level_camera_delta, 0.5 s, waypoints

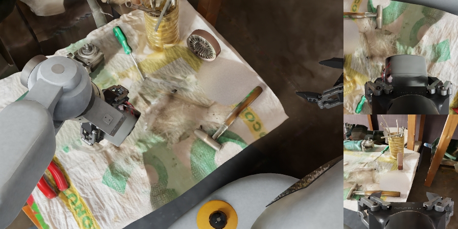R 307 819 518, -65 58 49, 62 2 79, 102. L -127 847 424, 15 95 28, -56 32 -77, 92. Camera 962, 0 89 46, 100 0 0

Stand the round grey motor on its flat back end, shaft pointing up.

L509501512529523522459
